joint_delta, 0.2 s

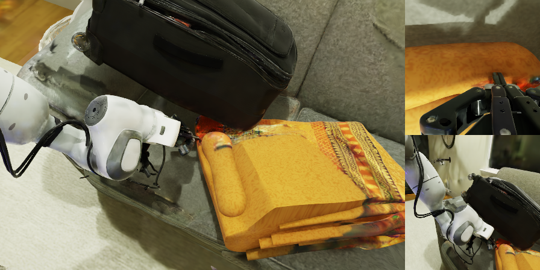R joints 25 88 -31 -86 22 193 50, 707 -113 85, 51 -38 -77, 67 74 8, 0. Camera 319 -344 840, 46 25 -85, 47 -88 0

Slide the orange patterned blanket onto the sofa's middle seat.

R545538485517537497522500
